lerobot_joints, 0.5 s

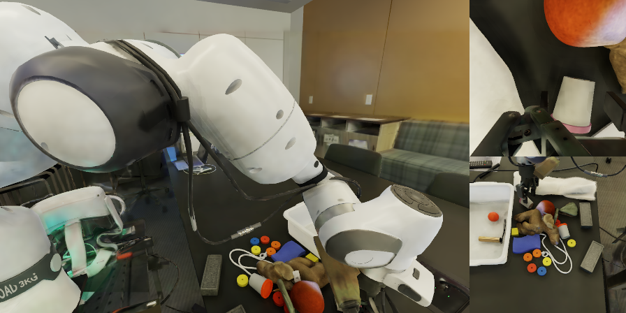R joints -36 60 18 -83 -3 138 0, 654 -216 49, 3 25 -97, 43 87 24, 58. Camera 277 -432 553, 38 88 -30, 91 -41 -5
{"j1.pos": -36.4, "j2.pos": 60.2, "j3.pos": 17.6, "j4.pos": -83.0, "j5.pos": -2.6, "j6.pos": 138.3, "j7.pos": 0.3, "grip.pos": 69}

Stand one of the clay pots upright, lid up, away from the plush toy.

{"j1.pos": -34.9, "j2.pos": 63.9, "j3.pos": 16.9, "j4.pos": -79.5, "j5.pos": -3.2, "j6.pos": 140.1, "j7.pos": 0.7, "grip.pos": 69}
